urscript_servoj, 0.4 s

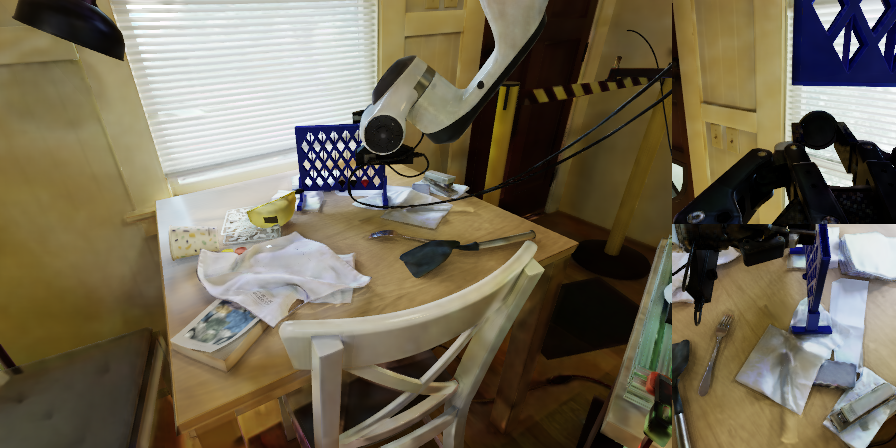R joints 47 32 -35 -111 -93 121 142, 722 -9 283, 63 -77 -9, 77 63 -2, 30. Camera 132 741 470, 64 -60 -48, -71 -70 -6
servoj([0.8239, 0.5602, -0.6029, -1.9314, -1.6304, 2.1095, 2.4750])
rq_move(169)

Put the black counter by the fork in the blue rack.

servoj([0.8100, 0.6390, -0.6201, -1.8781, -1.6896, 2.0929, 2.5494])
rq_move(254)
